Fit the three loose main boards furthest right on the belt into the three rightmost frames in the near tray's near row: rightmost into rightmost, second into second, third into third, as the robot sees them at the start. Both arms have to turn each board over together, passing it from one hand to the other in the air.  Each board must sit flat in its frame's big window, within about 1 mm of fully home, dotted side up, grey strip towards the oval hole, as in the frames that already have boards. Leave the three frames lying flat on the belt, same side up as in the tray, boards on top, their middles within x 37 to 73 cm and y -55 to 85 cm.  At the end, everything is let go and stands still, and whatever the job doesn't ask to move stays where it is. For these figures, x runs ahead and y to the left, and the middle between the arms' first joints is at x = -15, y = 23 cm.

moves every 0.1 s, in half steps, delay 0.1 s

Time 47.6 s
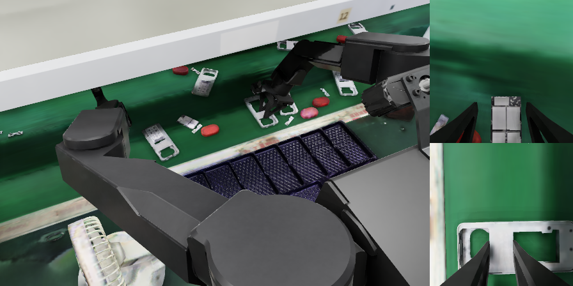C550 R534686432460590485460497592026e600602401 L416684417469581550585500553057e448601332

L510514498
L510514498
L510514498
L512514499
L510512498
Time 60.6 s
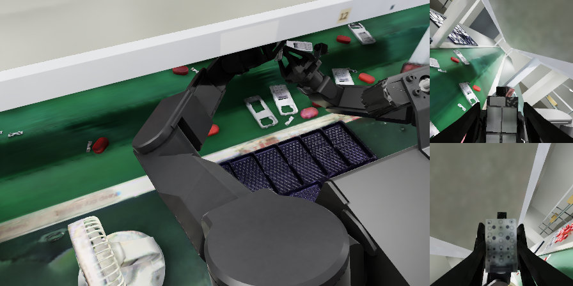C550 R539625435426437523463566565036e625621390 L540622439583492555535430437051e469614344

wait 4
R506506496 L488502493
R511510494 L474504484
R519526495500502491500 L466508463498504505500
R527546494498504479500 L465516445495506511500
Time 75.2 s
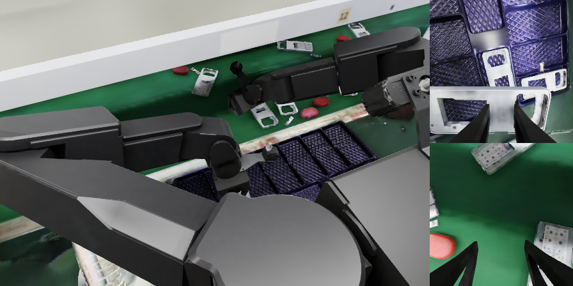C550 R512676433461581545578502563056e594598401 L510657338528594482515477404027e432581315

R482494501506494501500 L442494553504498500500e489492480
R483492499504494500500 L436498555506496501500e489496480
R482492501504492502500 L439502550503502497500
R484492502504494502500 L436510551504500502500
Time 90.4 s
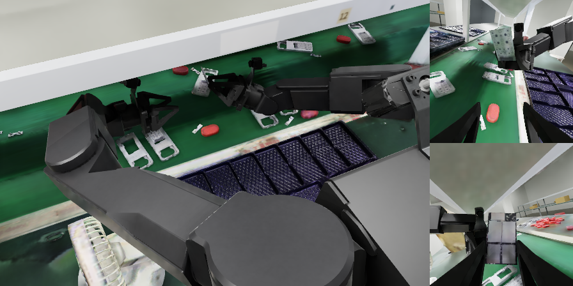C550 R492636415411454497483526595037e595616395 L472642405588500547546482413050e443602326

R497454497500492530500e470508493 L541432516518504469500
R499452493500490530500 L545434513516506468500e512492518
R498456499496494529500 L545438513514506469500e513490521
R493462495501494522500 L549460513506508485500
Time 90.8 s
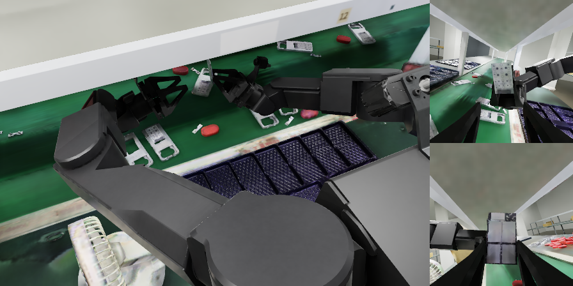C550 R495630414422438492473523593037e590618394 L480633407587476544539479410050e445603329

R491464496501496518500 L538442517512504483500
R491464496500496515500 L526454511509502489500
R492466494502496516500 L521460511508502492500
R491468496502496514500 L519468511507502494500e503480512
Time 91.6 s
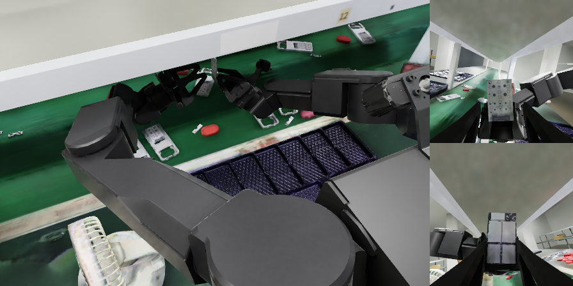C550 R497628414430429491467521592037e585618393 L489624411584464541536480409050e448602332

R487464494503496512500e489504495 L512472507503502497500
R491462500498498514500 L516472507
R491480496499500508500 L510474507
R492484494 L505476504
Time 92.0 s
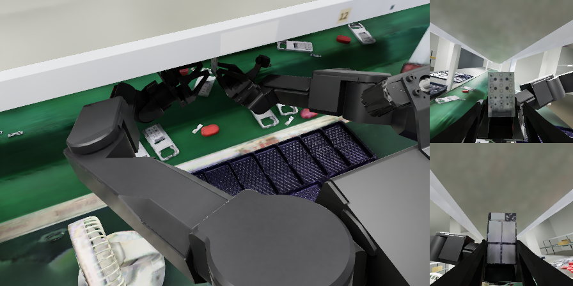C550 R496624414433426489465517592037e585618392 L491623412584463540535480409050e449602333

R492482494 L500478504
R492480494499498506500 L498480504
R490478493499498506500 L498478504
R490482493 L498480504
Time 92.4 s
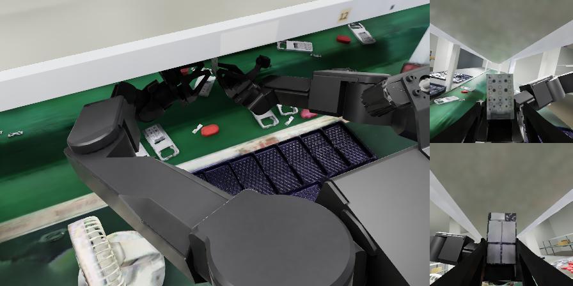C550 R496624414434426489465518592037e585619392 L491623412584463540535480408050e449601333

R493486495 L499482502
R497492497 L500492500
R499494497
R498496499
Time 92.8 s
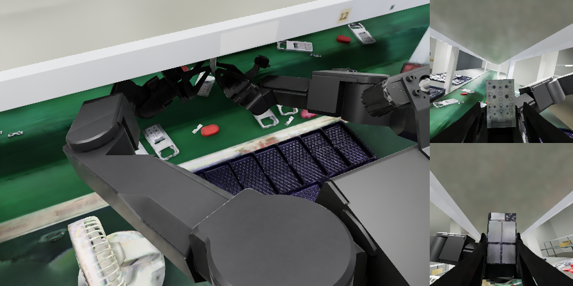C550 R495624413435425489464517592037e584619392 L492621412584463539534481408050e449600333

hold
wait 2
L505498502499496493500
L511498505497492488500
L511510496497496492500
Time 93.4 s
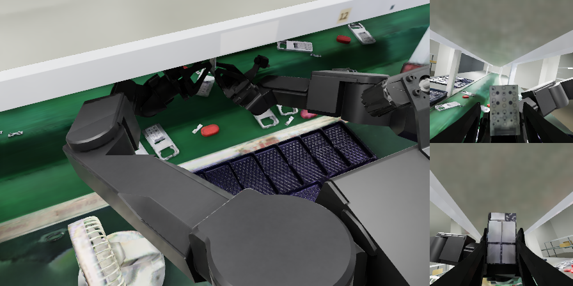C550 R495623413435425489464517592037e584619392 L493617415581458542537481409050e449600333

L508518492
L506518496
L509510500
L505510498
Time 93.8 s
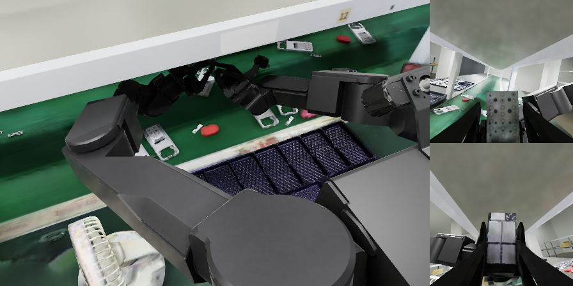C550 R495623413435425489464517592037e584619392 L495617414580458542537480409050e448601333

L501512498
L499510497
L499512497
L499510497
L499510497
L499510497
L499510497
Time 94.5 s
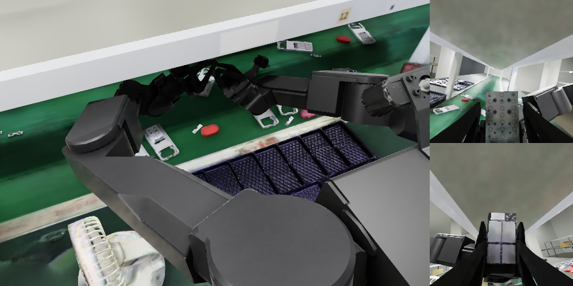C550 R495623413435425489464517592037e584619392 L495618414580458542537479409050e448601333

L498508499
hold
hold
hold
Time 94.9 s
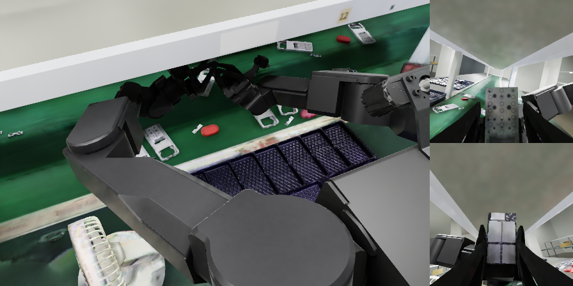C550 R495623413435425489464517592037e584619392 L495619414580458542537479409050e448602333

L502500501500500500495
L502500501500500500495
L501500498500500500491
L500500500500500500491
L500500500500500500491
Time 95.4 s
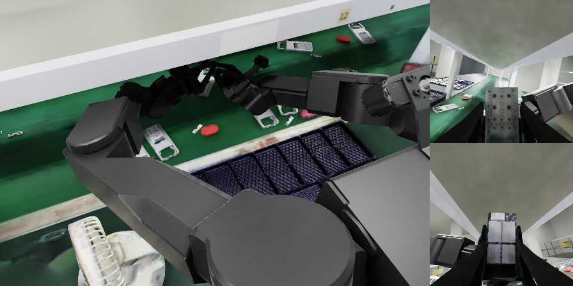C550 R495623413435425489464517592037e584619392 L495619414580458542537479409039e448602333

L500500500500500500491
L500500500500500500491
L500500500500500500495
L500500500500500500495
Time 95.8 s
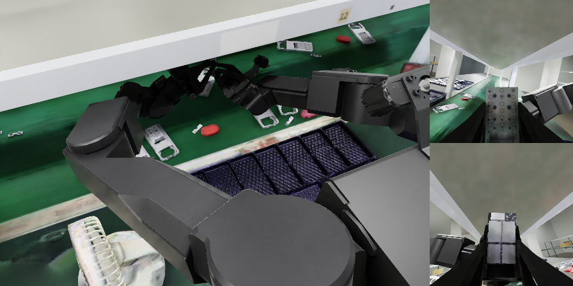C550 R495623413435425489464517592037e584619392 L495619414580458542537479409037e448602333

L500500500500500500495
L500500500500500500506
hold
hold
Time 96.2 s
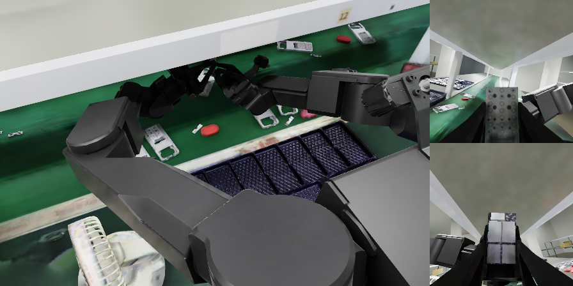C550 R495623413435425489464517592037e584619392 L495619414580458542537479409037e448602333

R500500500500500500515
R500500500500500500515
R500500500500500500510
hold
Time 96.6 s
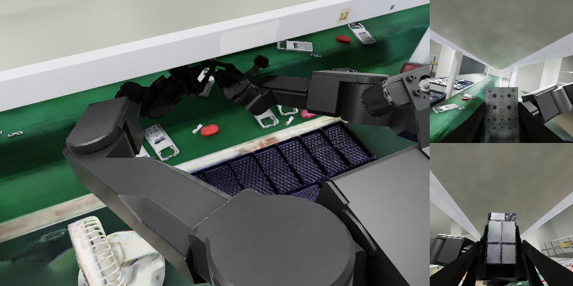C550 R495623413435425489464517592050e584619392 L495619414580458542537479409037e448602333

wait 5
R510512502 L493502497
R520522504 L486506492
R516526503 L468522488493494506500
R512524503 L449534482485488509500
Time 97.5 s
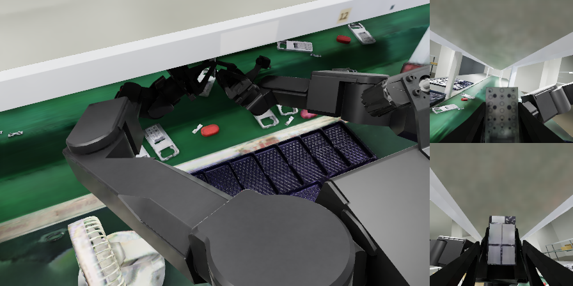C550 R497623413437423489464517592051e584619392 L494620414580460544538478410037e446601330

R510520502 L441536481480480511500
R510520502e510520491 L453538482475478513500
R509522504e512522492 L477536479474482515500
R517516516496506500500 L484528482475484513500
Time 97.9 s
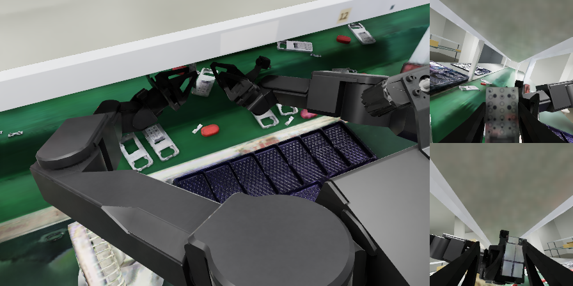C550 R498624414436424487463515592051e584619392 L481630412573477565557467425037e439599321

R509524504 L485518485475484511500
R511522500 L481514489477482514500
R511524500 L477506492479482513500
R511526500 L479508493479482513500
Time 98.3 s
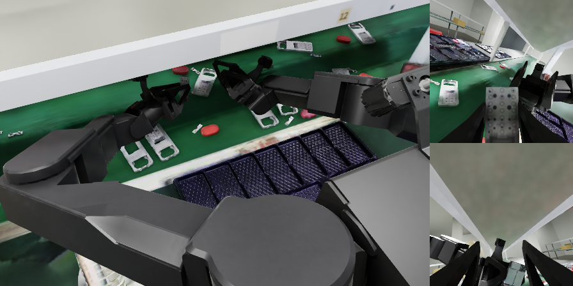C550 R498624414436424487463515592051e585621391 L475638410562498578571459443037e433596313

R513526501e511524490 L476514494477480512500
R512526503e512526488 L475514491475482511500
R515522511494504499500 L468516493475482511500
R508522501 L463514495478480510500
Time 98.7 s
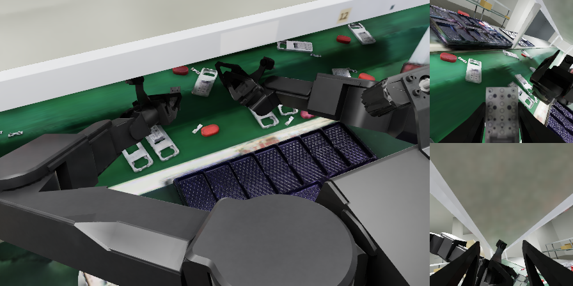C550 R500626414436425487463516592051e586622390 L468646409548521585583456465037e430592308

R506520501 L460518496478478510500
R507520499 L461522494475478511500
R508522501e510518491 L459520493476478509500
R509522500e513520490 L459518495478478510500
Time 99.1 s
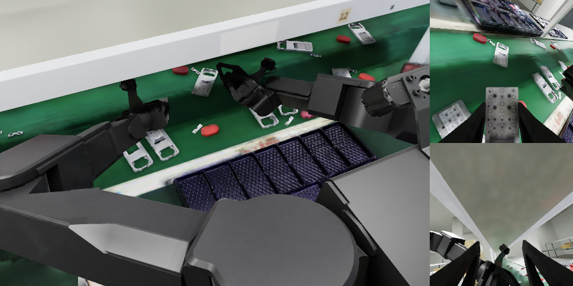C550 R500627414435426485462514591051e587623390 L459655407529542586590458490037e429589306

R512516507494506499500 L457516494477478512500
R508520501496502494500 L459514495478478510500
R514516504 L461508498478478510500
R514512504 L463508499477478512500
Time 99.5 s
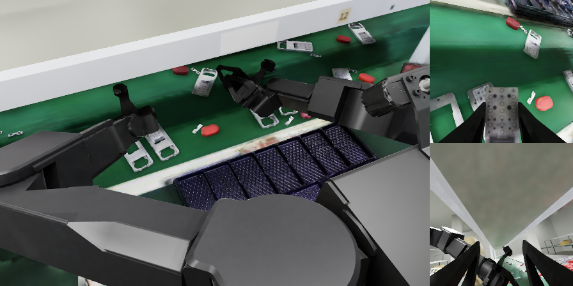C550 R500628414434426487464516592051e587625389 L448663404509560579593466516037e429587307

R515514505499500497500 L471504502479480513500
R515516505 L482504507477482512500
R516516507499502493500e522516494 L483506508477482512500
R517516505499502493500e524516495 L476508509479480513500e516504533
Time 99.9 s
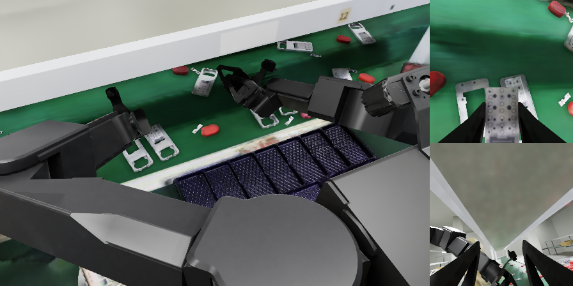C550 R500629414432428486463517591051e588625389 L441668401490575565591480537037e431586311

R524514510 L471514507479478513500e518512534
R518518504500500496500 L468514512484480512500
R513518501 L483518508488488508500
R512516503 L490518507493494506500
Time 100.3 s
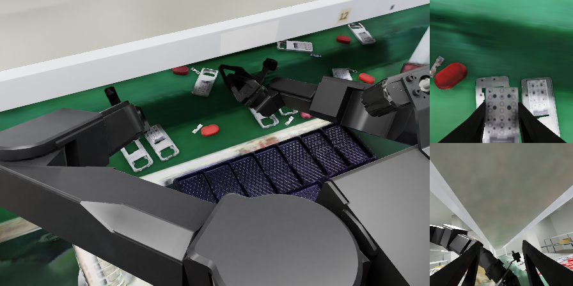C550 R502628415433427488464518591051e589626389 L435672402476582552586492550037e434587317

R512516503e516514494 L489524500494494504500
R512516503e516514494 L490526498494494504500e508526508
R514510508496504500500 L496522500495496502500e507526505
R508512501 L500512509
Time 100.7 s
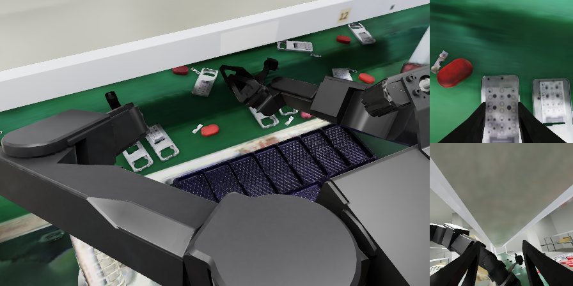C550 R503629416432427487464518591051e590627389 L433678399473584546584497554037e435589319

R508512501 L496504514501498503500
R504508500 L494502513500496504500
R503506499 L498508510
R503504499 L500506509499500502500
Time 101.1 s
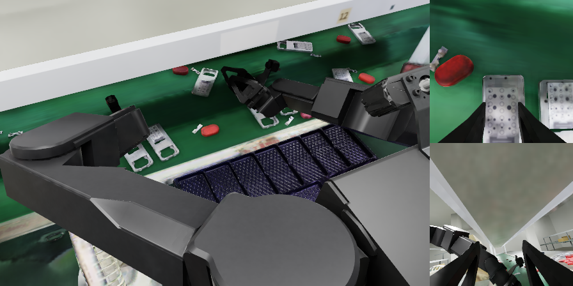C550 R503631415431428488464519591051e591628388 L433680400471585545583499556037e436592320

L499500508
L499492513
L501492512
L501492512
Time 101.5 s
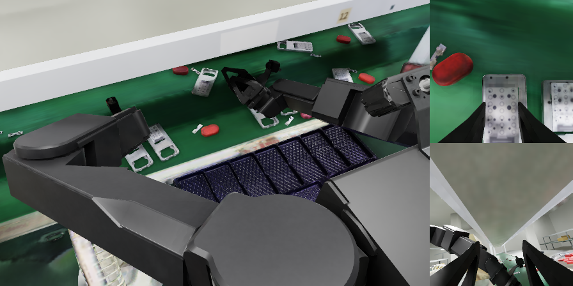C550 R504631416431428488464519592051e591628388 L432681400471585544583499556037e437592321

L500494509
L499494506
L498494505
L500494504
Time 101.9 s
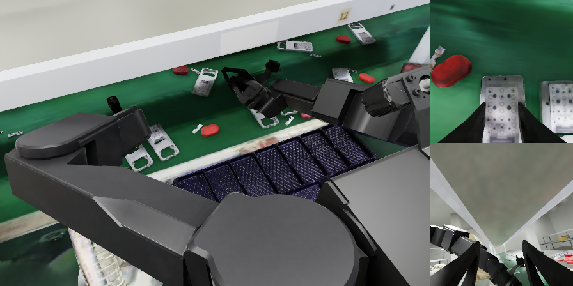C550 R504631416431428488464519592051e591628388 L432680401471585544583500556037e437593322

L499496502
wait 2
L498500504500498500490
L496502509
L495502511
L492502509500496500490
L491508505
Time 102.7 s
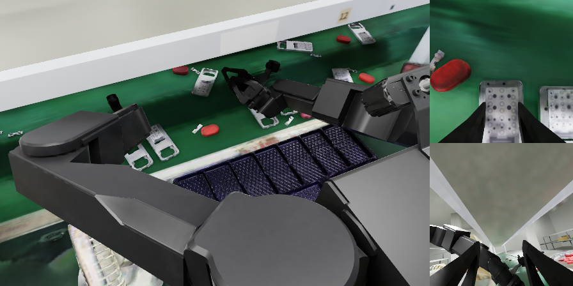C550 R504631416431428488464519592051e591628388 L432680402470584544582500557037e438593323

L495514502
L499518497
L501522492
L501520494
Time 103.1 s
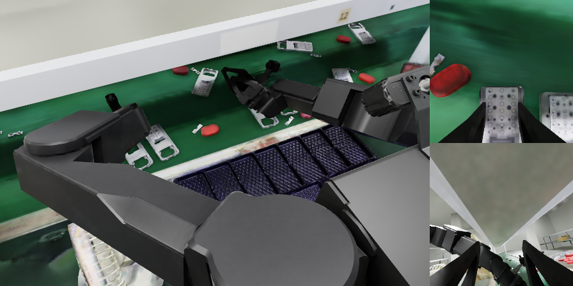C550 R504631416431428488464519592051e591628388 L431682403469584544582500558037e439594324

L502518496
L502514496
L502512495e499512493
L501510494501500498514
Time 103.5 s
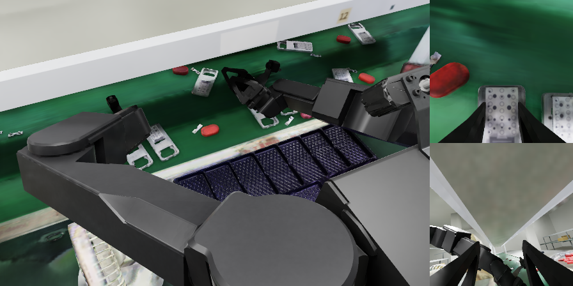C550 R504631416431428488464519592051e591628388 L431682404469584545582500557037e439595324

L501510492499498497512
L499512488496498498508
L500508491
L495508491
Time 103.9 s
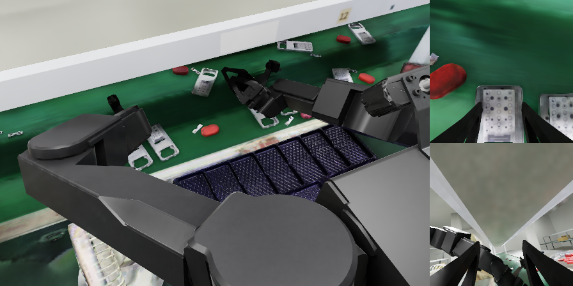C550 R504631416431428488464519592051e591628388 L432683404470584545582499557047e439596323

L501508494
L500502496
L499496497
L506484492
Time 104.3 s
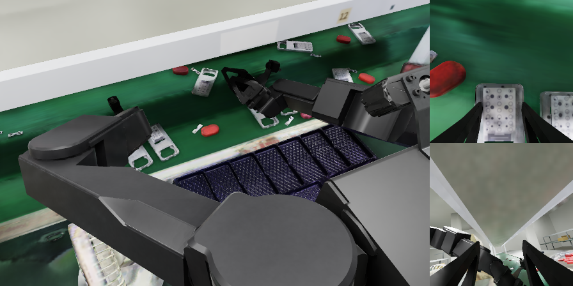C550 R504631416431428488464519592051e591628388 L432683403470584544582499557047e439596323

L511474485
L510478491
L505480504
L500480509
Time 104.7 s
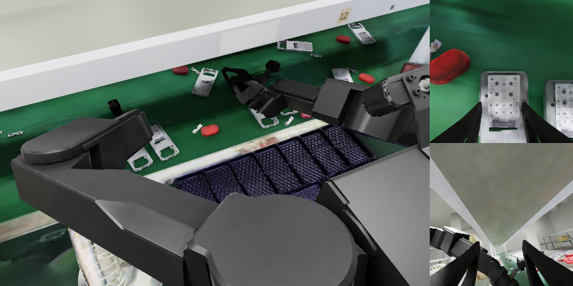C550 R504631416431428488464519592051e591628388 L433683400470585542582500558047e438595321

L500482509
L500482509
L498482510
L497486507
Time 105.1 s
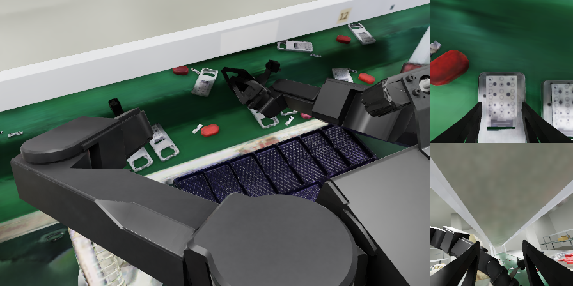C550 R504631416431428488464519592051e591628388 L433682401470585543582499557047e438595321

L497494501
hold
hold
hold
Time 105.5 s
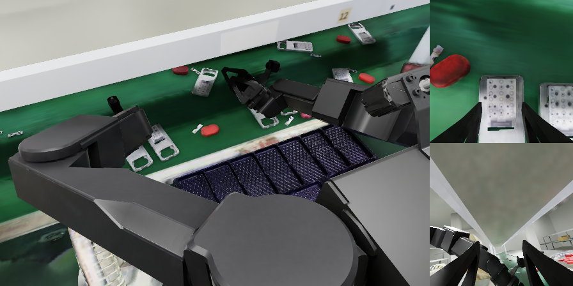C550 R504631416431428488464519592051e591628388 L433681401470585544582499557047e437594321

hold
L499500502500500500467
L498498504502500501467
L497506503502500501480
L497512501
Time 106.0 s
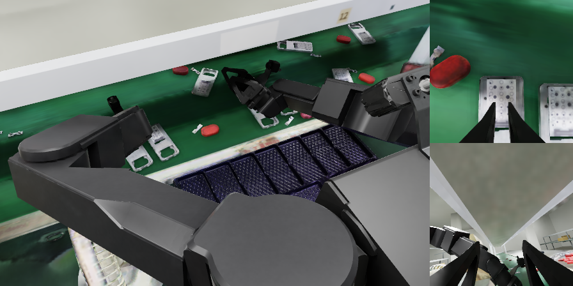C550 R504631416431428488464519592051e591628388 L433681401470584544582499557012e437594321

L498514499
L498516499
L499522497
L500526496
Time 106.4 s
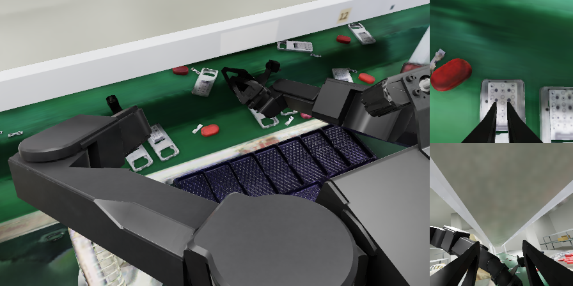C550 R504631416431428488464519592051e591628388 L431681402469584545582499558012e437595321

L504530495
L508524497
L510518498
L510516498
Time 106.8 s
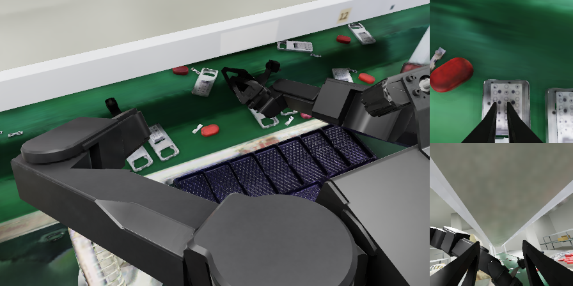C550 R504631416431428488464519592051e591628388 L431683401469584545581499558012e438596321

L508516497
L510516498
L510514498
L507512499
L507510499
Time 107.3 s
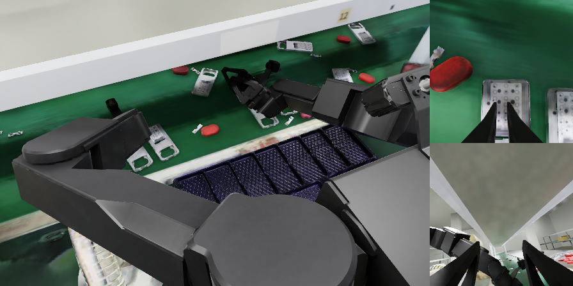C550 R504631416431428488464519592051e591628388 L431683401469584545581499558012e438596322

L505508498
L504504500
L504504500
L503500499
L500496500
L500482500
L498470499
